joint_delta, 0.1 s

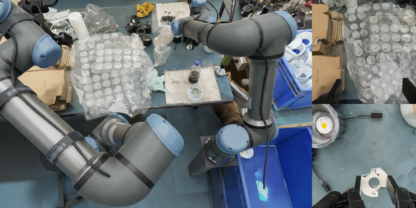R joints -76 -123 -88 -60 90 59, 679 -272 60, -1 -1 -100, -72 -70 1, 40. L joints -44 -53 -110 -85 70 41, 373 363 430, 49 0 -87, 0 -100 0, 88. Camera -194 24 961, 46 -3 -89, -9 -100 -1

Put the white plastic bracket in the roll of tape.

R500503502497500499497
